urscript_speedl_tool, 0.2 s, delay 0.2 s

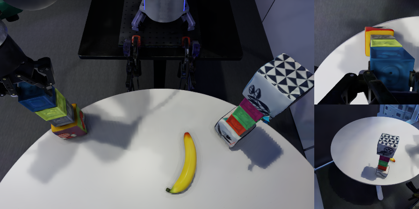R -273 397 228, 0 100 0, 96 0 28, 49. Camera 615, 0 89 45, 100 0 0

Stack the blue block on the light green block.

speedl(in_tool([0.000, 0.000, 0.000, 0.00, 0.00, 0.00]), a=5)
rq_move(231)
